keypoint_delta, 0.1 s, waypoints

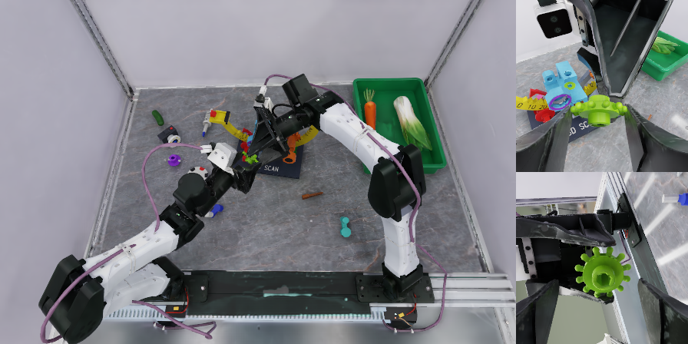R -36 706 435, -89 31 -33, 25 95 20, 79. L -51 711 429, 63 -5 77, 77 -7 -63, 53. Camera 948, -4 88 48, 100 4 0

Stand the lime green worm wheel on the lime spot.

R493505499500502503496494501 L500500500489502509511500491
